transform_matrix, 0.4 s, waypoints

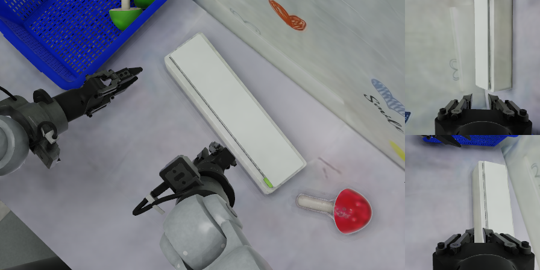R 455 -91 159, 37 29 -88, 93 -18 33, 18. L 462 104 153, 85 -17 -49, -48 10 -87, 31. Camera 352 -167 1074, 12 11 -99, 67 -74 0
right matrix: 0.064 0.925 0.374 0.455 0.939 -0.182 0.291 -0.091 0.337 0.332 -0.881 0.159; gripper: 0.018
left matrix: -0.197 -0.483 0.853 0.462 -0.980 0.095 -0.172 0.104 0.002 -0.870 -0.492 0.153; gripper: 0.031

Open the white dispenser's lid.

right matrix: 0.058 0.925 0.376 0.456 0.942 -0.175 0.286 -0.092 0.330 0.338 -0.882 0.159; gripper: 0.017
left matrix: -0.188 -0.492 0.850 0.477 -0.982 0.088 -0.167 0.100 0.007 -0.866 -0.499 0.133; gripper: 0.030
